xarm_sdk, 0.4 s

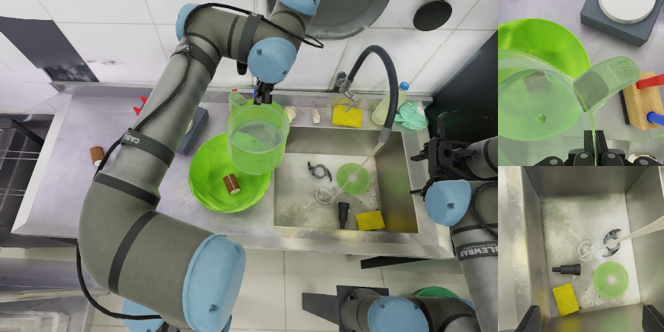R 354 -364 527, 17 25 -95, 98 -11 14, 87. L 539 58 576, -2 24 -97, 100 6 -1, 5. Camera 62 56 1223, 39 2 -92, 6 -100 0
right.set_servo_cartesian([354.0, -364.0, 526.7, 171.4, -15.3, 86.1])
right.set_gripper_position(848)
left.set_servo_cartesian([538.6, 57.7, 576.0, -179.6, -13.7, 93.5])
left.set_gripper_position(48)

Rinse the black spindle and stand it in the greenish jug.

right.set_servo_cartesian([358.8, -368.8, 403.3, 174.5, -5.4, 116.5])
left.set_servo_cartesian([567.0, 184.4, 575.6, -180.1, -13.7, 107.1])
left.set_gripper_position(0)
